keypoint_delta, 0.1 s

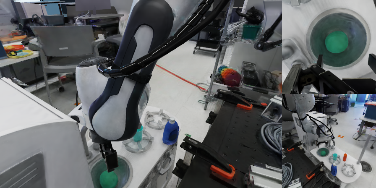R -114 475 361, 0 100 -1, 46 -1 -89, 82. Camera 558, 0 52 86, 100 0 0

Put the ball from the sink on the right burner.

R496515502495499507503502501
